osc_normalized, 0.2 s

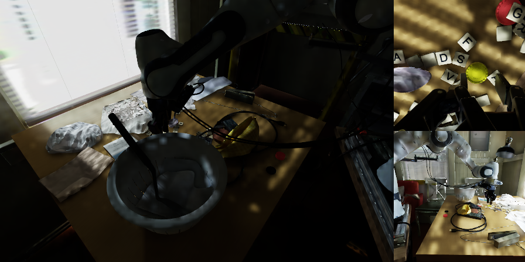R 740 -33 35, 0 0 -100, 5 100 0, 40. Camera 474 476 520, 20 -74 -65, -96 -26 0

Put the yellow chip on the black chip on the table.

[0.003, 0.000, -0.017, 0.000, 0.000, 0.000, 0.10]
